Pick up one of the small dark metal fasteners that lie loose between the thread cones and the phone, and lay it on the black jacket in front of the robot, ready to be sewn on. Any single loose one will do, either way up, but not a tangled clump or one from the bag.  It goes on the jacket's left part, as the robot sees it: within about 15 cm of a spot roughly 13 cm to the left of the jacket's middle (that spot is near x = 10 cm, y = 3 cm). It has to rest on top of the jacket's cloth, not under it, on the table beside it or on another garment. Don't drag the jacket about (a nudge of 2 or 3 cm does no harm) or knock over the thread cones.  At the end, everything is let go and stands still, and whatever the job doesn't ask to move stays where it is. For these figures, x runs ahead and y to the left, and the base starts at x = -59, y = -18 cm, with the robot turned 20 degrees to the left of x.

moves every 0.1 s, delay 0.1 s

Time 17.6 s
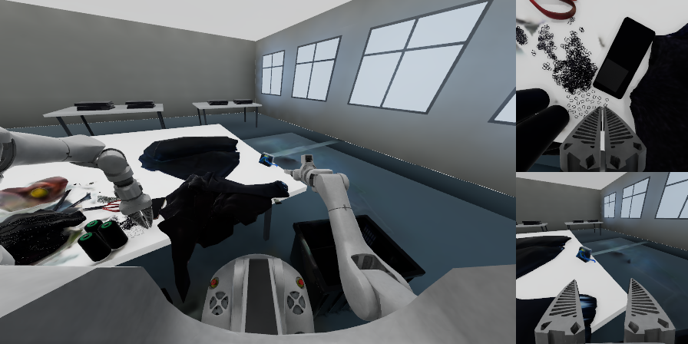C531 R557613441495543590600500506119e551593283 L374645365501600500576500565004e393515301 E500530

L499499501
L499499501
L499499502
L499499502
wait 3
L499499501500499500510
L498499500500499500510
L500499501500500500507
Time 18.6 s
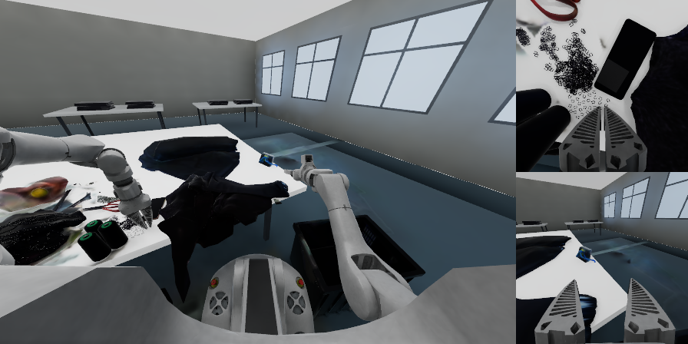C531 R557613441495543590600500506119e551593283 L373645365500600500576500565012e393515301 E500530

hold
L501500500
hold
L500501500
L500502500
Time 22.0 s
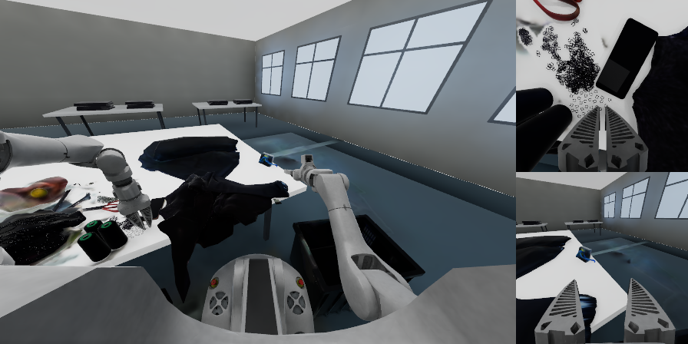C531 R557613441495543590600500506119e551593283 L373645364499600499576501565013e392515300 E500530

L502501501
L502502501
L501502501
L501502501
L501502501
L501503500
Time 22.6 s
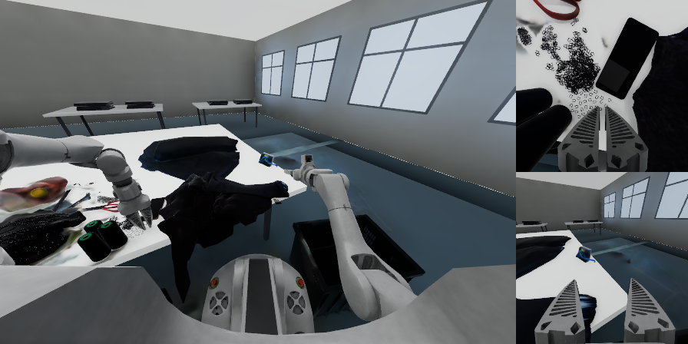C531 R557613441495543590600500506119e551593283 L373645364500600499576501565013e392515301 E500530

L501503500
L501503500
L501503499500501500494
L501503499500501500494
L501501498
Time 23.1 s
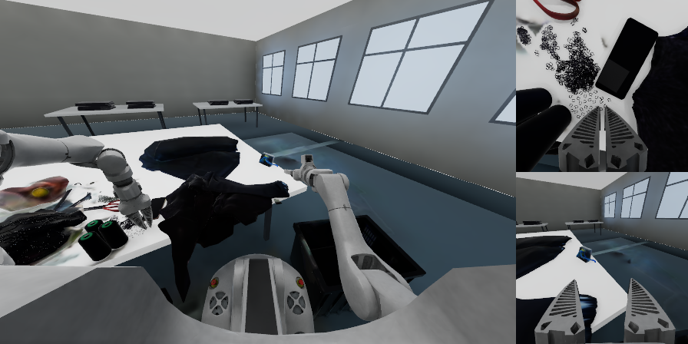C531 R557613441495543590600500506119e551593283 L374645364500600500576500565004e392516301 E500530

hold
hold
hold
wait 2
L499497500
L499494500
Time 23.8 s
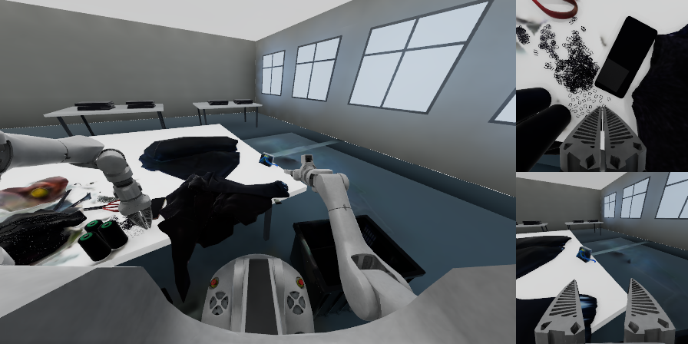C531 R557613441495543590600500506119e551593283 L374645364500600499576500565004e391515300 E500530

L499489500
L501485501
L501481502
L501478502
L501476502
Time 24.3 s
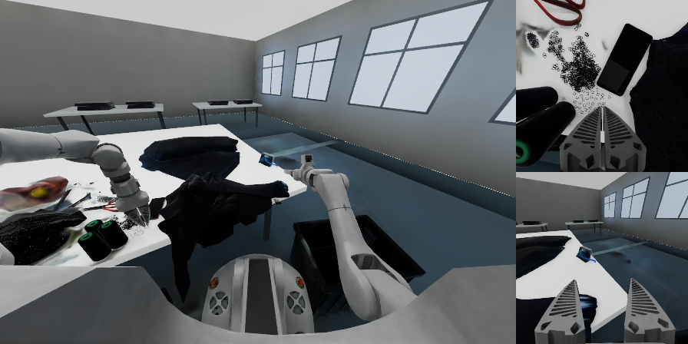C531 R557613441495543590600500506119e551593283 L373638363499600499576501565004e390512298 E500530

L501475502
L500477502
L500480502e501485498
L501486502e503486501
L503483509
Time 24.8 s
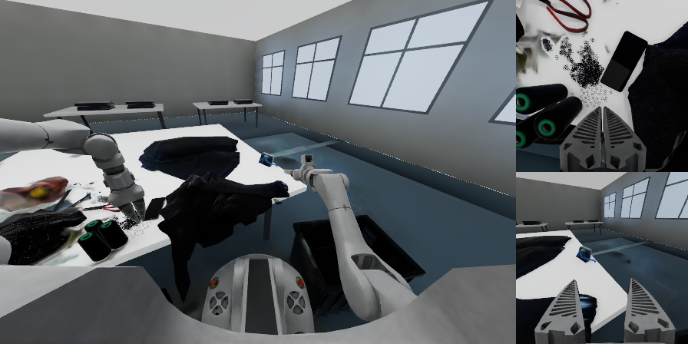C531 R557613441495543590600500506119e551593283 L373630362499600498576502565004e389507296 E500530

L503490507
L501496502
hold
hold
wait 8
L501509504500505500511
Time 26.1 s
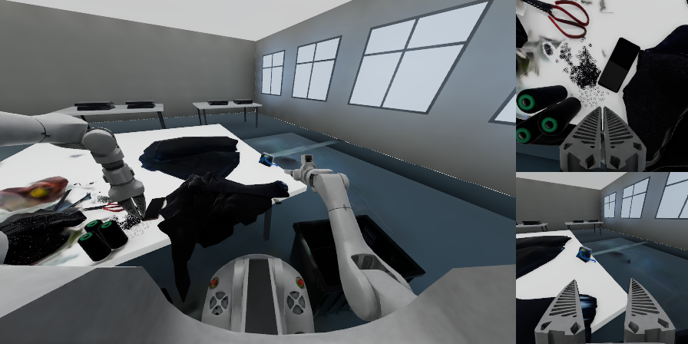C531 R557613441495543590600500506119e551593283 L373627364500600499576501565004e390506297 E500530

L501518508500511500511
L500516502499508501507
L500515500499507500500
L499515504500509500500
L500516503499509500500
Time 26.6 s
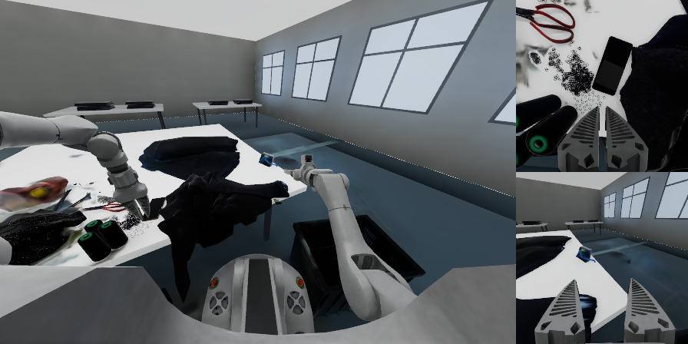C531 R557613441495543590600500506119e551593283 L374633367500600501585499552014e394508302 E500530

L501511500498505500500
L500509500499504501500
L499509501500504501500
L500509502500504500500e511504511
L499509502499504500500e514504513
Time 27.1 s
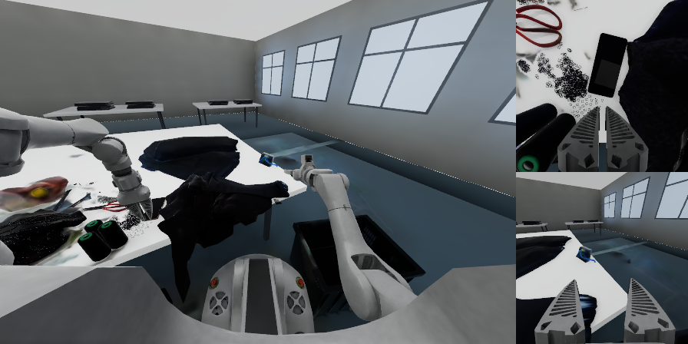C531 R557613441495543590600500506119e551593283 L374638368501600500589500546014e398511307 E500530

L499504506500505501500
L501508502500504500500
L499508500499503500500
L499505500e507502506
L500503499
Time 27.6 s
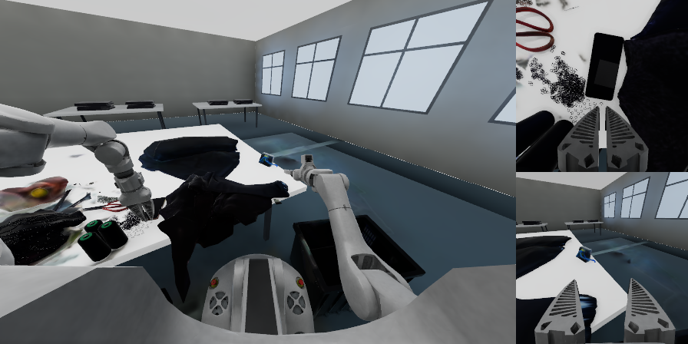C531 R557613441495543590600500506119e551593283 L374639370500600500592500540014e402513310 E500530

L499502498
L499502498
L499502498
L499502499
hold
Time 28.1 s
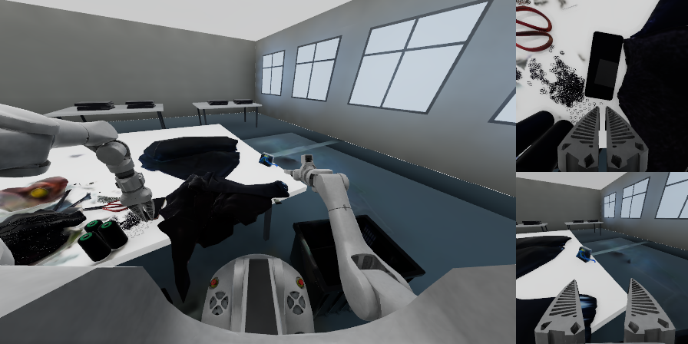C531 R557613441495543590600500506119e551593283 L374640370500600500592500540014e403514311 E500530

hold
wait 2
L498504502e503503503
L497508504501501500500e509507507
L498511501500502500500
L499504508
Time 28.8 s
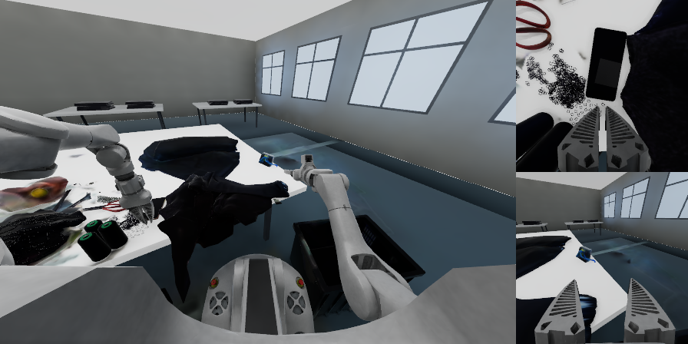C531 R557613441495543590600500506119e551593283 L373643370500600500592500539014e405516313 E500530

L499503506
L498506499
L498506498
L498504499
L498503500
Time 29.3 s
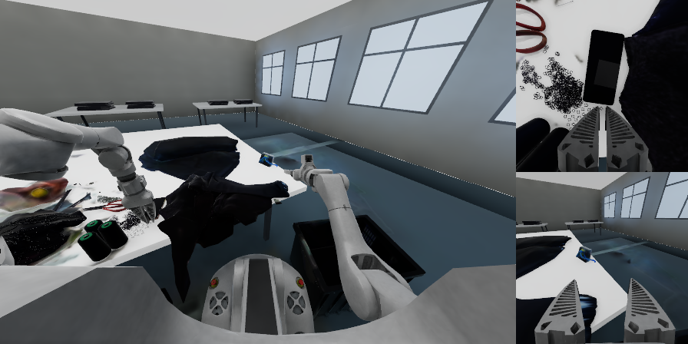C531 R557613441495543590600500506119e551593283 L374644371500600500592499538014e408518315 E500530

L498503500
L498503500
L498502500
L498502500
L498502500
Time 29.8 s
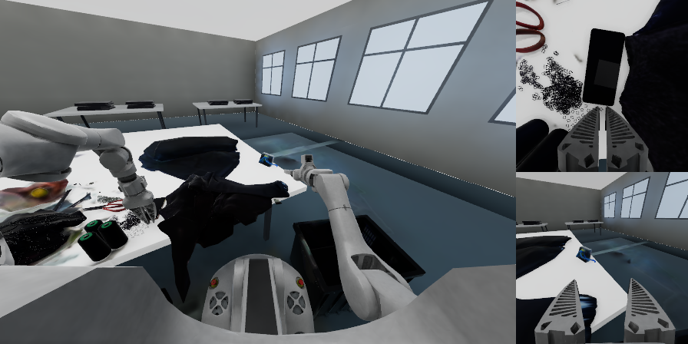C531 R557613441495543590600500506119e551593283 L374645371500600500592499538014e408519315 E500530

L498502500e506501503
L498501500e505501503
L500500500 B500500500
L500500500
L499501498
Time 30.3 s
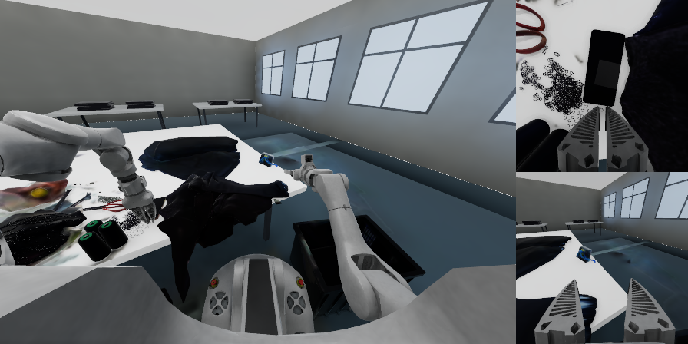C531 R557613441495543590600500506119e551593283 L373645371500600500593501538014e409519315 E500530

hold
L501499502
L501499503
L501500505
L501501504e516510510
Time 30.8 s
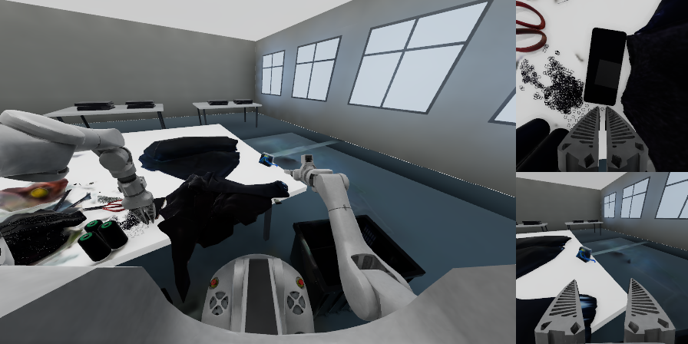C531 R557613441495543590600500506119e551593283 L373645372500600501592499539014e408519315 E500530

L500503499e513509508
L500500500500500500500
L500500500
L498497496
L501494501
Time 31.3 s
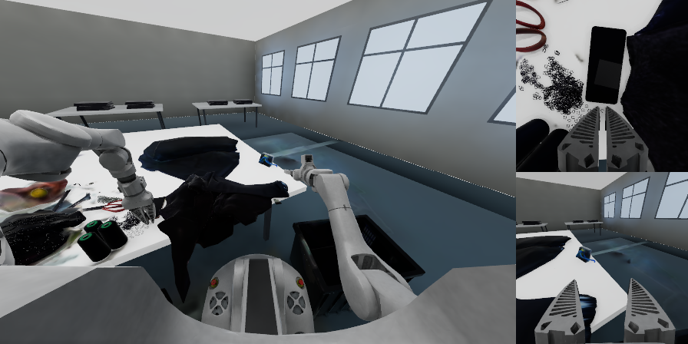C531 R557613441495543590600500506119e551593283 L373645371500600500592500539014e410519316 E500530

L501495502e504500503
L502499501e506503504
L502496507
L503498505
hold
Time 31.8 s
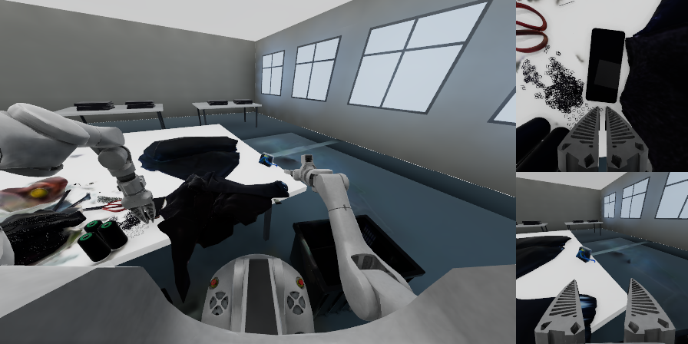C531 R557613441495543590600500506119e551593283 L374644372501600501592499539014e410518316 E500530

L499501498
L499501498
hold
hold
hold
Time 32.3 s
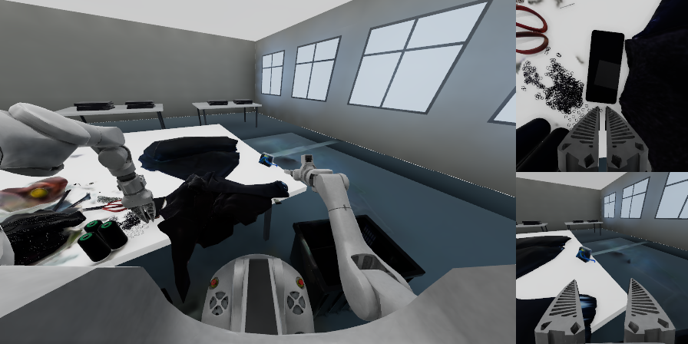C531 R557613441495543590600500506119e551593283 L373644372500600501592500539014e410517316 E500530

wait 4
L500501498
L500501497
L498501498e498499499
L497501500
L500499505
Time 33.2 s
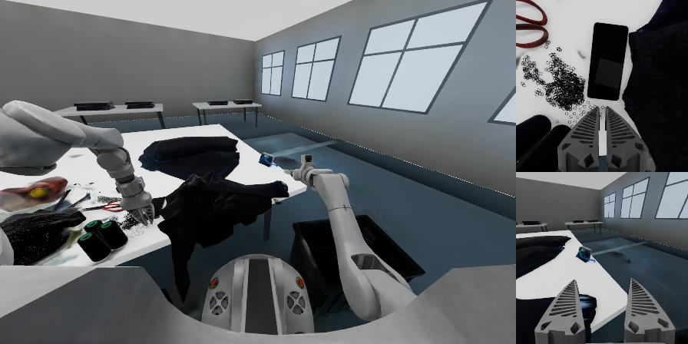C531 R557613441495543590600500506119e551593283 L373645369500600500592500539014e409517316 E500530

L501500505
L500501503
L499501502
L499502501
L500502501
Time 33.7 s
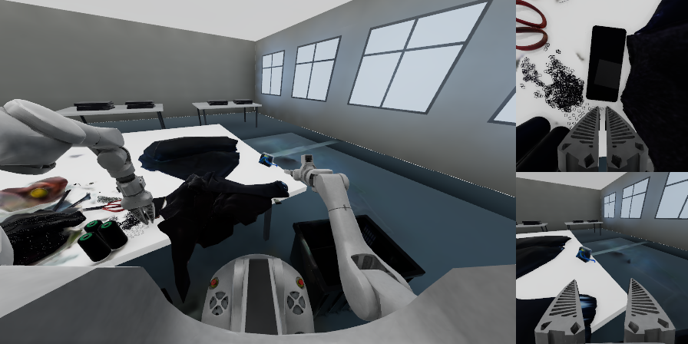C531 R557613441495543590600500506119e551593283 L373645370500600500592499539014e410517316 E500530

L500503501e504505503
L499502501e504505503
L500499504
L500501502
hold
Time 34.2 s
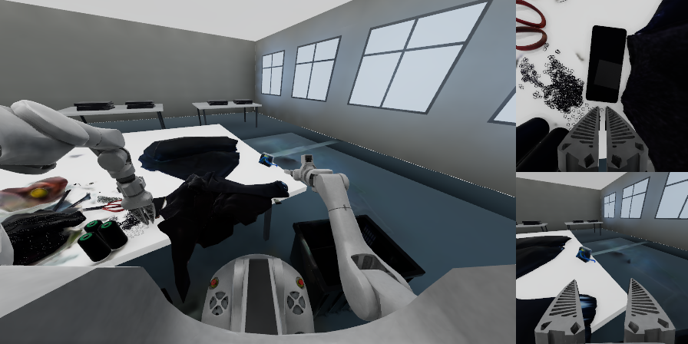C531 R557613441495543590600500506119e551593283 L373645371501600501592499539014e411517317 E500530

hold
L499500500500500500493
L499501500500500500493
hold
hold
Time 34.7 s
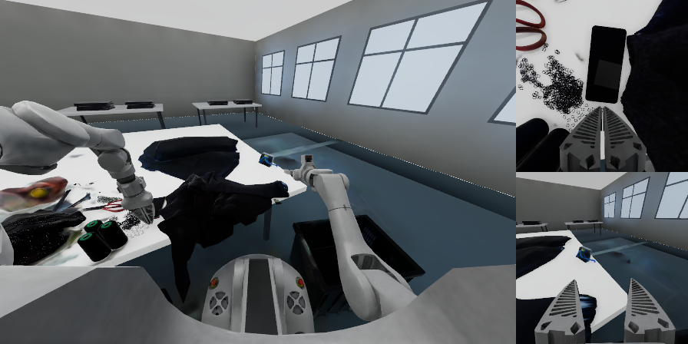C531 R557613441495543590600500506119e551593283 L373646371501600501592499539004e411518317 E500530

hold
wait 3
L500500499500500500511
L500500499500500500511
L499500500500500500508e503504502
L498501499e504505503
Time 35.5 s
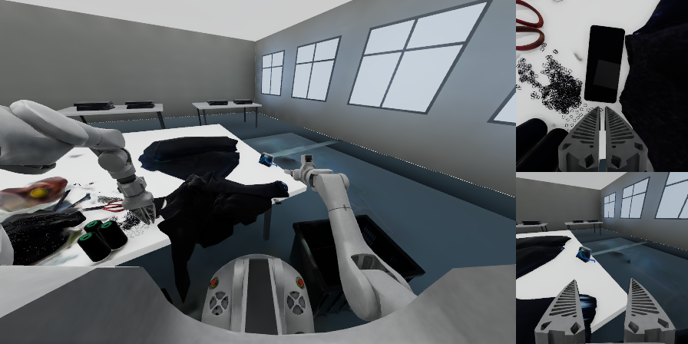C531 R557613441495543590600500506119e551593283 L374646371502600501592498539011e411517317 E500530

L498501500
L498501500
L498501500500500500495
L498502500500500500495
L499502500
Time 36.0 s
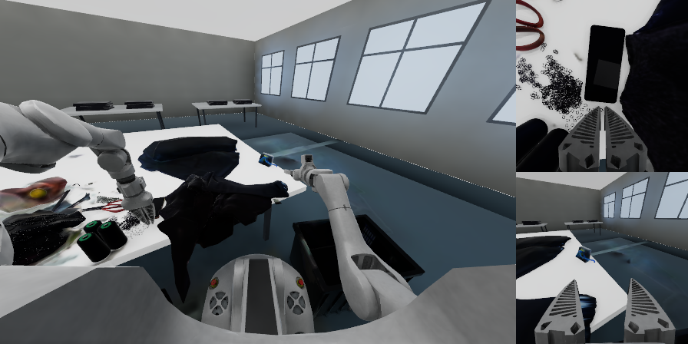C531 R557613441495543590600500506119e551593283 L373646370501600501592499539004e412518317 E500530

hold
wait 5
L500501500500500500508
L500501500500500500508
L500502500500500500507
L499502499499500500505
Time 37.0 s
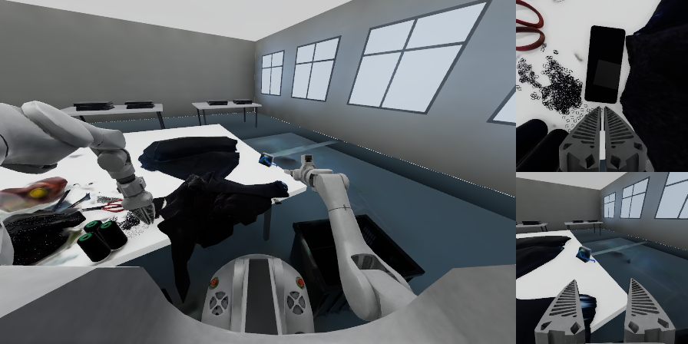C531 R557613441495543590600500506119e551593283 L373646371501600501592498539008e412519317 E500530

L499502499
L498502499e499499500
L498502499e496495498
L497502495e497496499
L497502495e500495500
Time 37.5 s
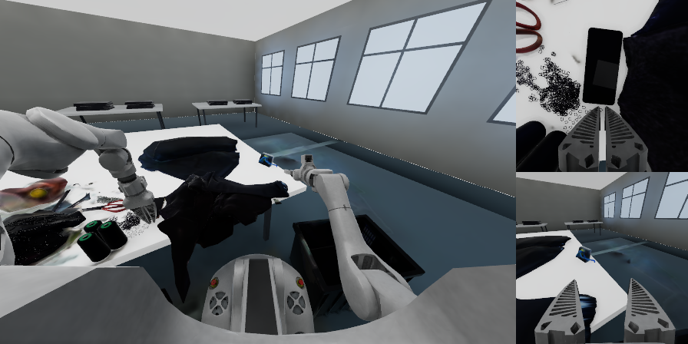C531 R557613441495543590600500506119e551593283 L374645372502600502592497539011e413520318 E500530

L497502495
L497502495499500501495e501496500
L497502495499500501495
L499501497
L501501496
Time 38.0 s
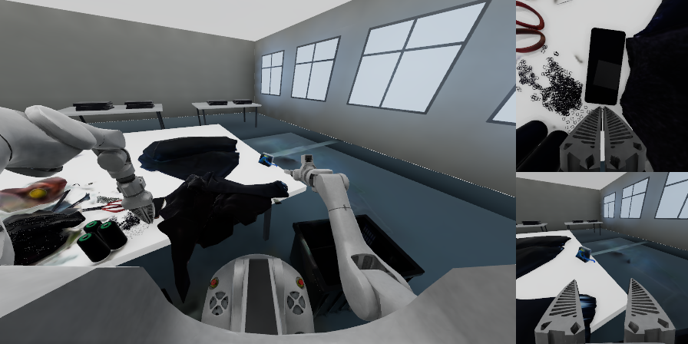C531 R557613441495543590600500506119e551593283 L373646371501600501592498539004e413520318 E500530

L501500498
L501500498
hold
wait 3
L500497499e496493498
L500494499e495490497
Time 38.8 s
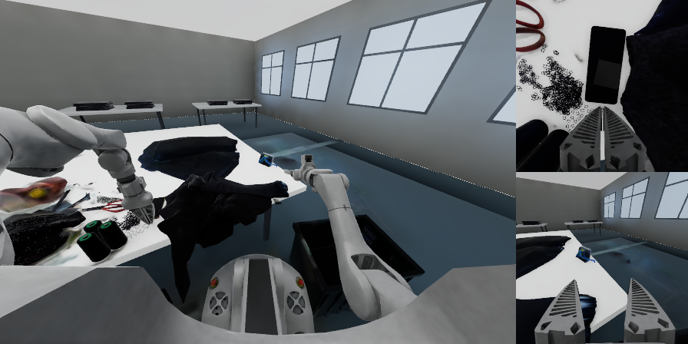C531 R557613441495543590600500506119e551593283 L373646371501600500592499539004e412519317 E500530

L500489499
L500484502
L502479504
L501476503
L501475502
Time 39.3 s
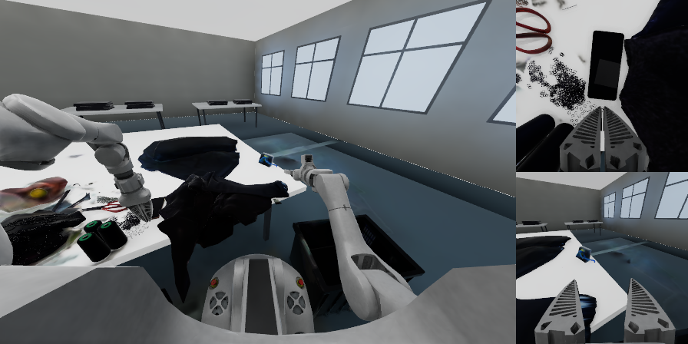C531 R557613441495543590600500506119e551593283 L373639370500600500592500539004e410513316 E500530

L501475502
L501477503
L501479503
L501484502
L501488502
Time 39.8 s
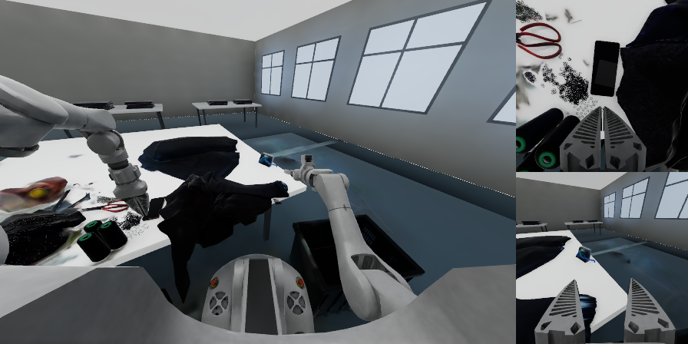C531 R557613441495543590600500506119e551593283 L373629370500600500592500539004e409507314 E500530

L501494501
L501497501
L501498501
L501498502
L501498502
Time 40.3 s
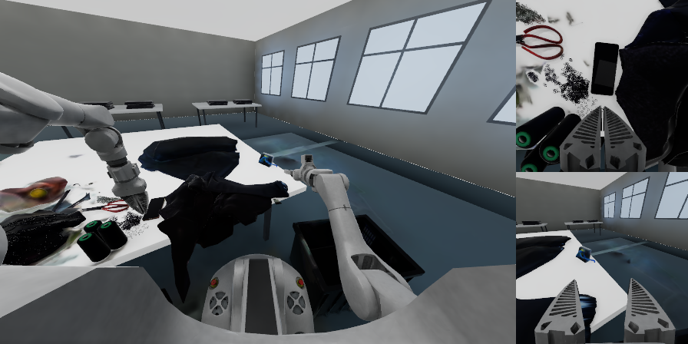C531 R557613441495543590600500506119e551593283 L373628370501600500592499539004e408506313 E500530

L501499502
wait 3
L500499501
L501499502
L504499504
L508500504501500501500e499493498
L512500506e497490496
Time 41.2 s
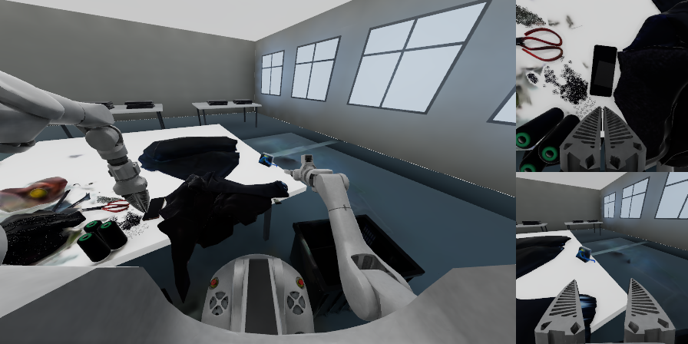C531 R557613441495543590600500506119e551593283 L374628371500600500592500539004e408505313 E500530

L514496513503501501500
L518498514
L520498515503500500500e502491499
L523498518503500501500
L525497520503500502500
